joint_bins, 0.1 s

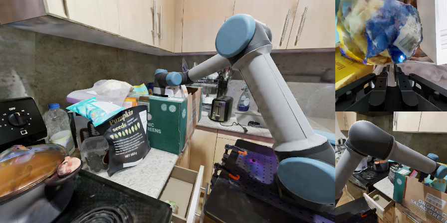R joints -201 -54 78 -109 -78 50, 710 -72 575, 0 21 -98, -95 -31 -7, 10. Camera 220 575 885, 50 -81 -31, -85 -53 1

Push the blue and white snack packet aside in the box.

128 128 129 126 128 129 30
